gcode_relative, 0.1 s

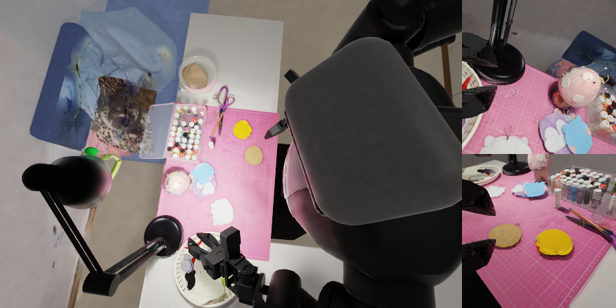R 99 -172 96, 58 46 -67, -53 -42 -74, 35. L 336 210 117, 69 -28 -67, -72 -39 -57, 27. Camera 225 61 882, 2 -19 -98, -100 -8 0

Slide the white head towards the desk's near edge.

T1 G91 G1 X-0.9 Y-0.7 Z3.6 A0.9 B-1.2 C0.0 S30.5
T2 G91 G1 X-1.3 Y-4.0 Z-4.1 A1.5 B-0.5 C-1.3 S18.4
